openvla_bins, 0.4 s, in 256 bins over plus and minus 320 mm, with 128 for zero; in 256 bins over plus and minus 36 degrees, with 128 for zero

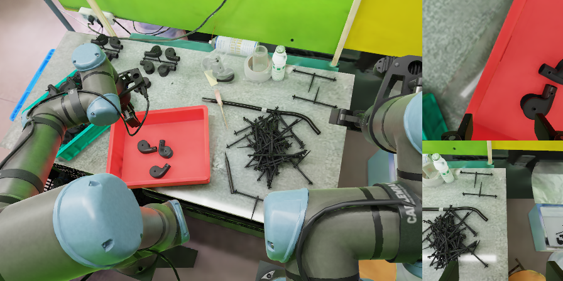R 299 -32 564, 26 -7 96, 95 21 -24, 88. L -256 -80 988, 14 39 91, 43 80 -41, 67. Camera 957, -15 -39 -91

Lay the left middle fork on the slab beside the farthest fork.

128 128 128 128 128 128 255 129 137 133 130 134 142 193
